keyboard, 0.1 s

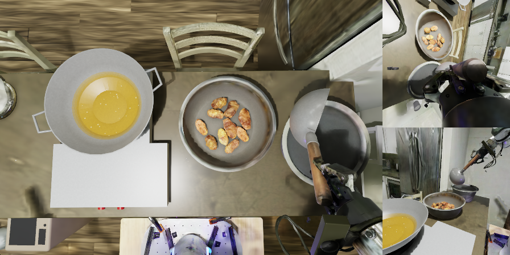R 305 565 -44, -17 75 64, -12 -66 75, 31. Camera 1011, -1 99 10, 100 1 0

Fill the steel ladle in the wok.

> a13 w7 k1 q1 l2 x31
